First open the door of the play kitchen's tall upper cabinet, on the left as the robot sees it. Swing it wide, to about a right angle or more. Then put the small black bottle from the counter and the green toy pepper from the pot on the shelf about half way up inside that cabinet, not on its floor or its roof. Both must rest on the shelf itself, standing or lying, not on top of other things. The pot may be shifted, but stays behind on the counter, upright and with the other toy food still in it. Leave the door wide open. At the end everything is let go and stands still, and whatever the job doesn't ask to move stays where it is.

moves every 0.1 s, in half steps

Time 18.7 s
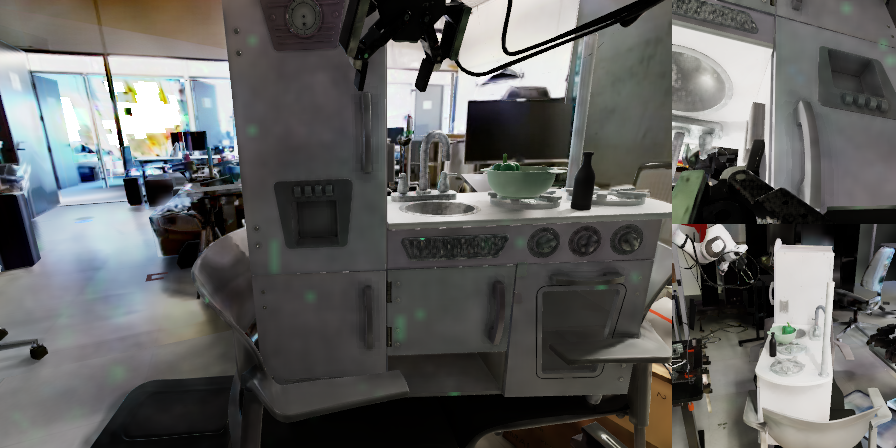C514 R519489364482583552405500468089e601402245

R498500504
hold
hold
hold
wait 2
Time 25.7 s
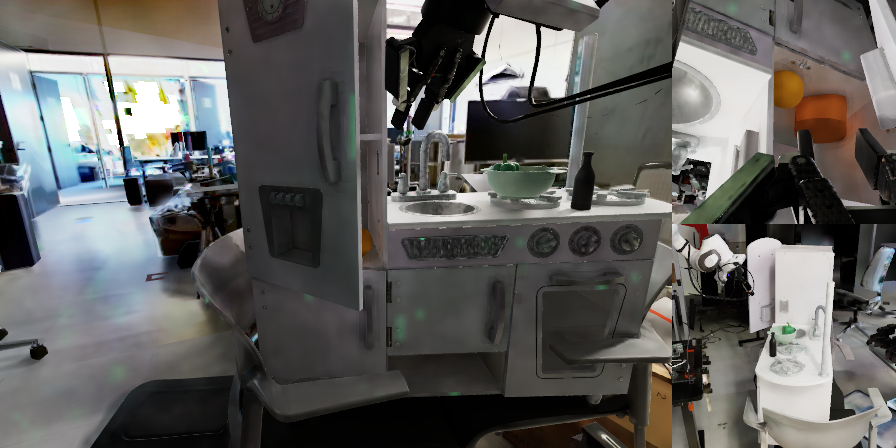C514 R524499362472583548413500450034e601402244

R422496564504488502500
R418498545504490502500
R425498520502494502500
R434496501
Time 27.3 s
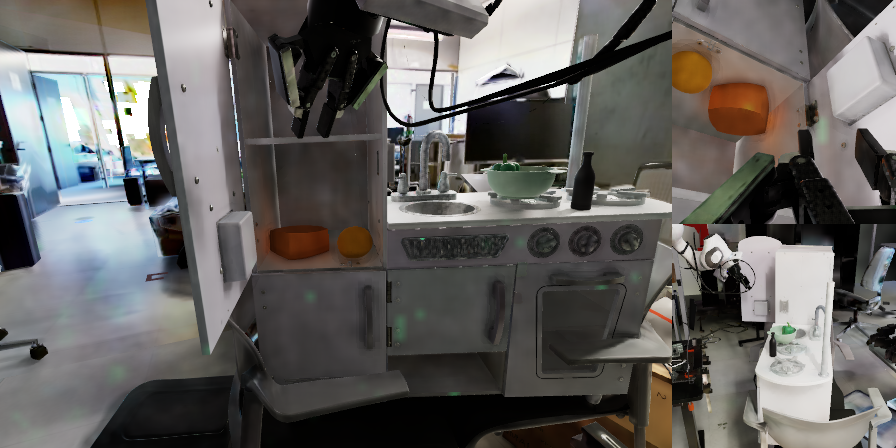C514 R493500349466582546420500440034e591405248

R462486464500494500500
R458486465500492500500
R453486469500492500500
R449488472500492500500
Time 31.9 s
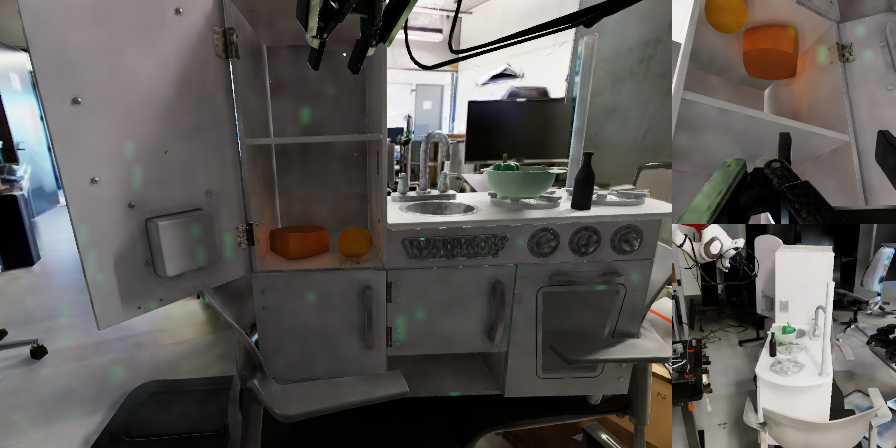C514 R501481361464574556416500446055e598402244

R569504534500508500493
R588506538500510500500
R595506535500508500500
R597506529502508500500
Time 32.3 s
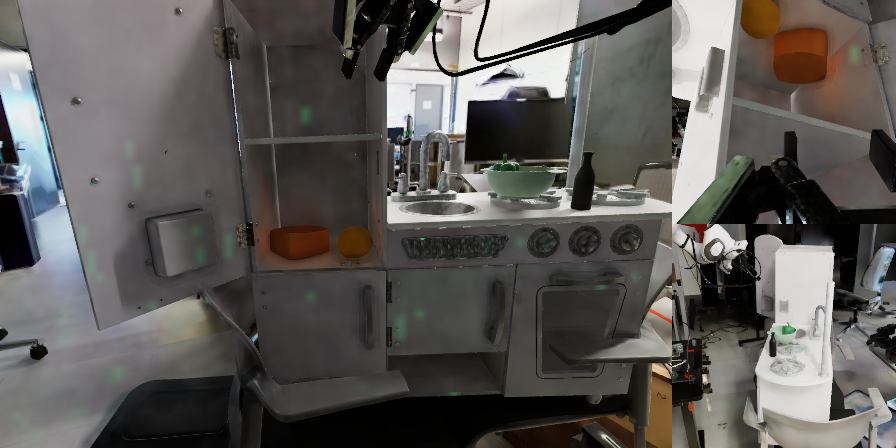C514 R513482367468575557413501450052e600402244

R598504525502508502500
R594504523504508502500
R596506523504508502500
R596506523504508502500
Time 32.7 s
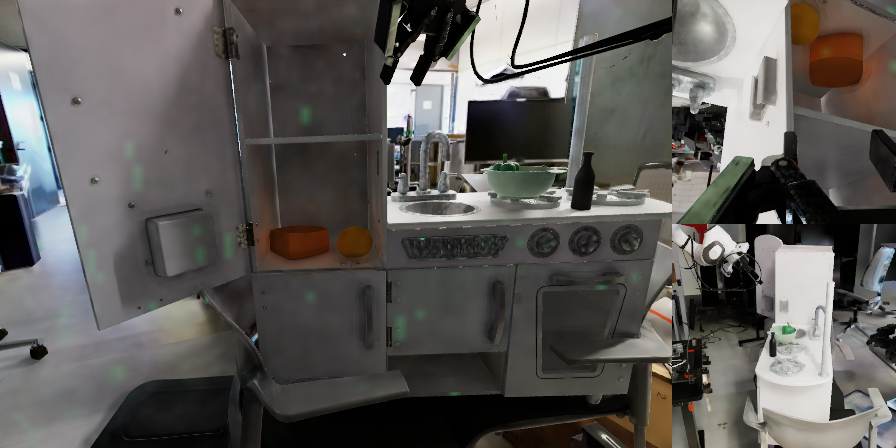C514 R527484372471576559411501455052e603402244

R592506522504510504500
R594508521504510504500
R594508521506510503500
R592510520506510503500
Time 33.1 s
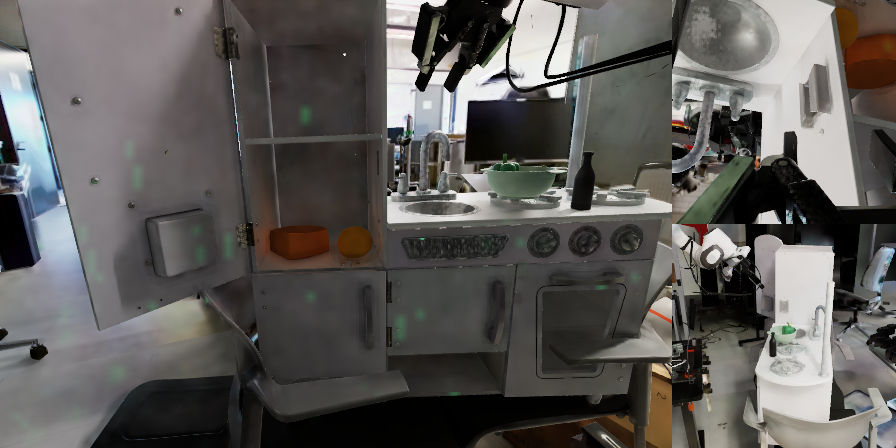C514 R538486377474575560409501459052e605401244

R595510519506510503500
R595512519506512503500
R593512518506512503500
R593512516506512503500
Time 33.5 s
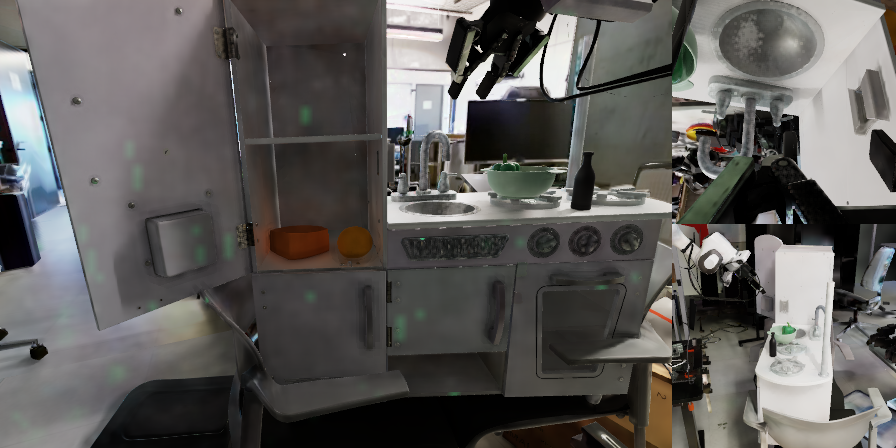C514 R554489381478575563406501466052e607401244

R595514517506512503500
R591514516506512503500
R593516516506514503500
R593520516506514501500
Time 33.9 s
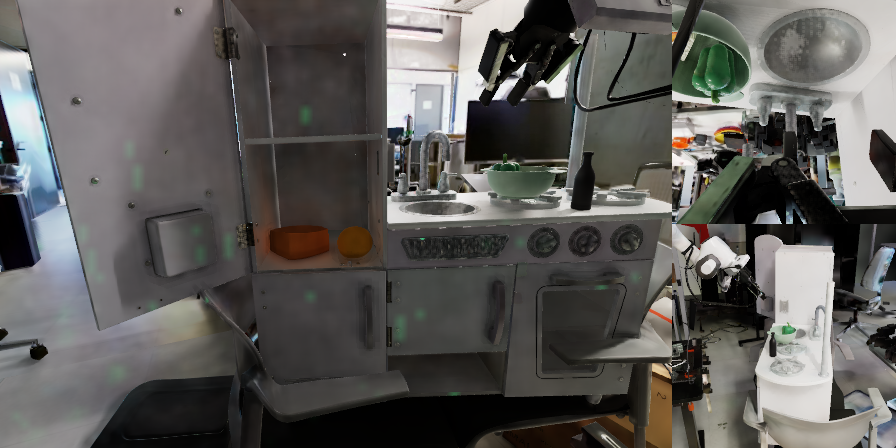C514 R568491384482574565404500473052e609401245

R591520518506514501500
R591524518508514501500
R592526522508514501500
R590528522508514501500
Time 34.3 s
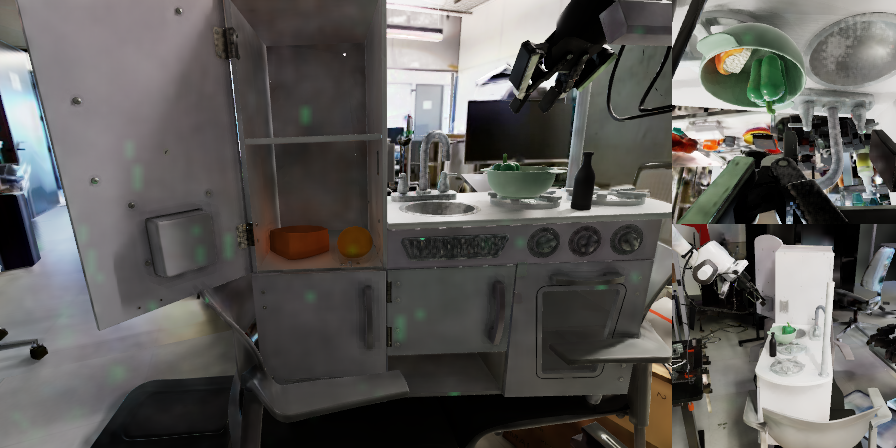C514 R580494386487573567402500480052e610402246

R592528524506514501500
R590528524506514501500
R586528524508514501500
R588528524508514501500
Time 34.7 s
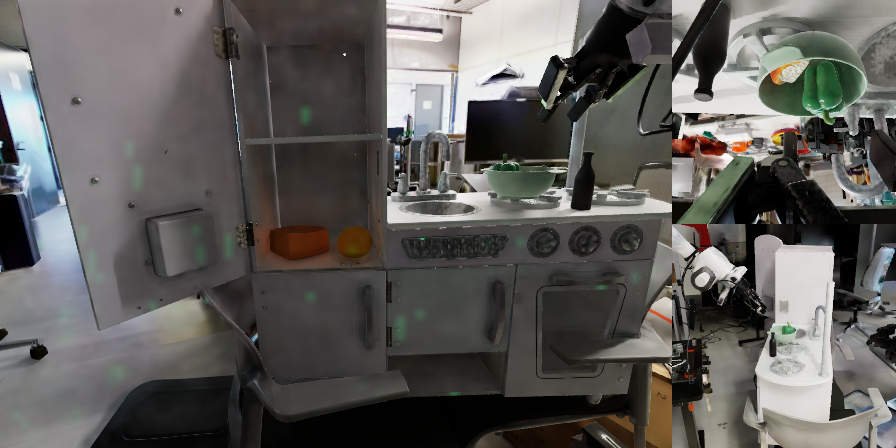C514 R595498389492573568401500489052e611403249

R588528524508514499500
R584526523506514499500
R560518519506510501500
R548514519506508501500
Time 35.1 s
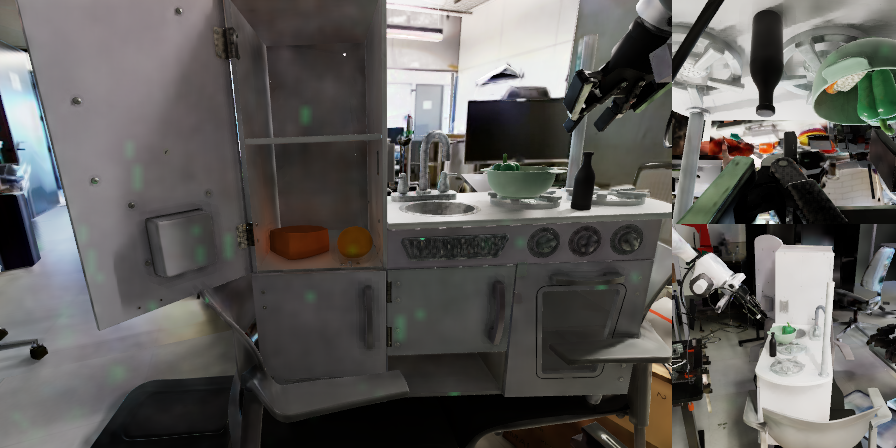C514 R607503391497572569400500496052e612404253

R540510521506508501500
R540508521506506501500
R534508522506506499500
R532506522506506499500
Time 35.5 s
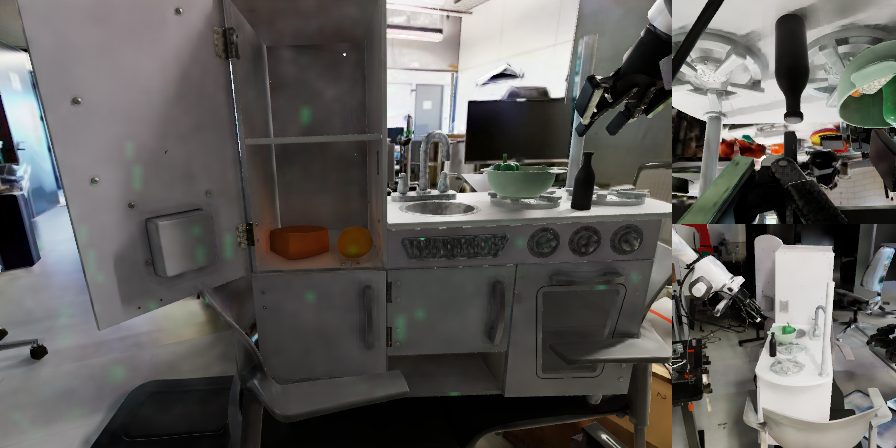C514 R613504392499572569400500499052e614404255

R526504521506504499500
R522502521506504499500
R522502521506504501500
R524502521506504501500
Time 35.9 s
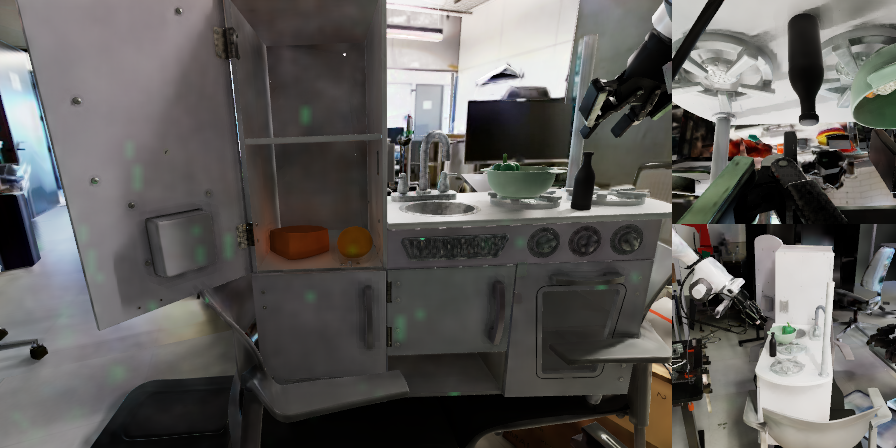C514 R616505393501572570400500501052e614405256

R522502519506504501500
R516500518506502501500
R508500517506500499500
R502498516506500499500
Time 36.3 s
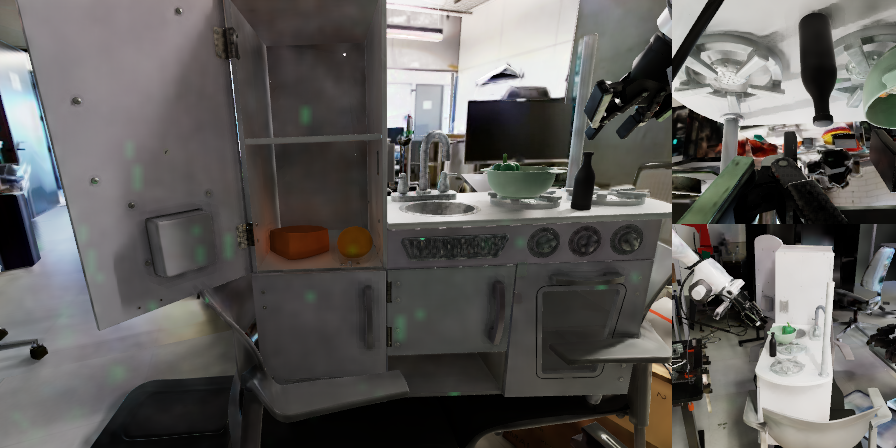C514 R618506393502572570400500502052e615405257

R500498516506500499500
R500498514506500499500
R502498514
R503498512
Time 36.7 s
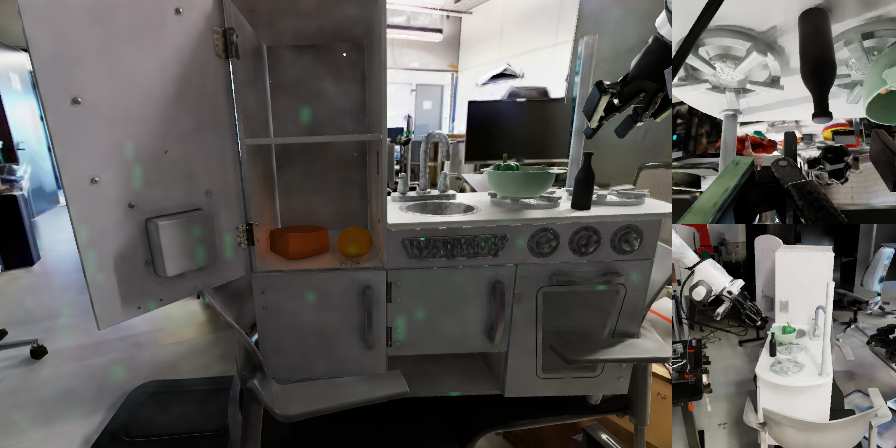C514 R618505394502570571400500502052e615405257

R503500508
R501500506
hold
hold
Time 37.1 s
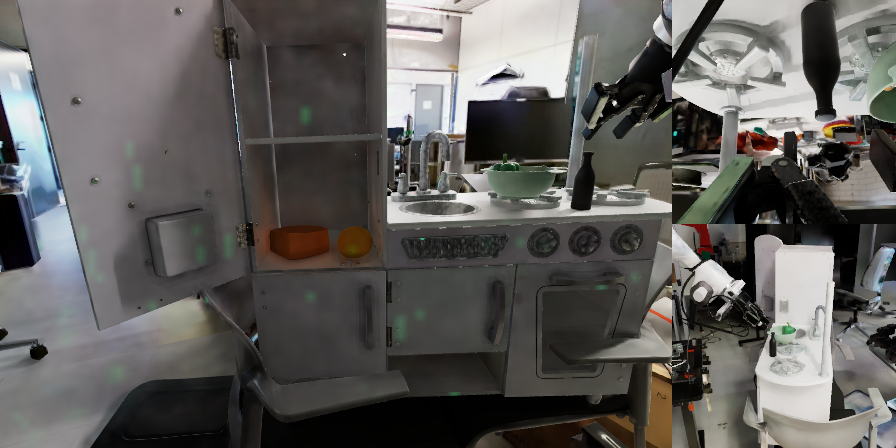C514 R618506395502570572400501502052e615406259

hold
hold
hold
hold
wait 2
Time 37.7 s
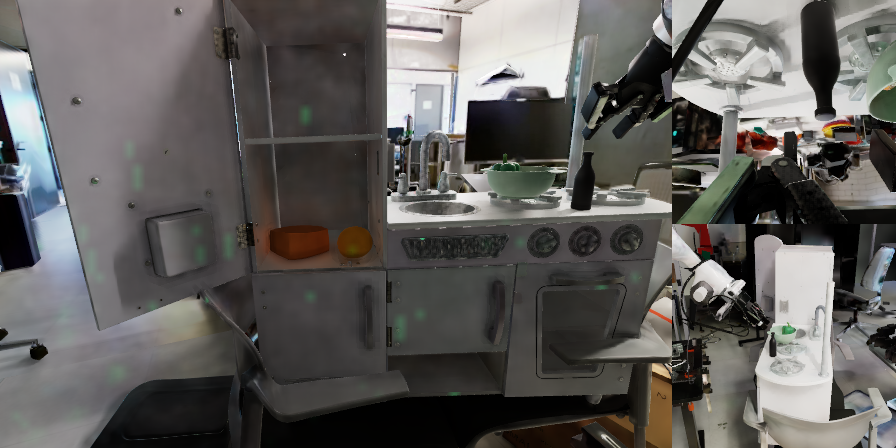C514 R618506395502569572400501502052e615406259

hold
hold
R499512506
R498524514
R499544526
